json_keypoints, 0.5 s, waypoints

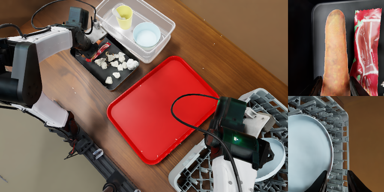R 365 -245 246, 47 -77 -44, -2 -51 86, 24. L 292 460 42, 27 26 -93, 2 -97 -26, 32. Camera 142 4 772, 20 18 -96, 70 -72 1
{"right": {"points": [309.0, -152.8, 299.0, 365.3, -233.6, 227.1, 364.5, -255.9, 264.8]}, "left": {"points": [259.6, 429.7, 153.0, 292.9, 435.4, 35.0, 291.9, 485.3, 48.4]}}

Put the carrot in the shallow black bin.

{"right": {"points": [309.0, -152.8, 298.9, 365.4, -233.5, 226.9, 364.5, -255.9, 264.8]}, "left": {"points": [261.0, 436.0, 146.6, 298.7, 456.1, 34.0, 298.5, 475.4, 39.2]}}
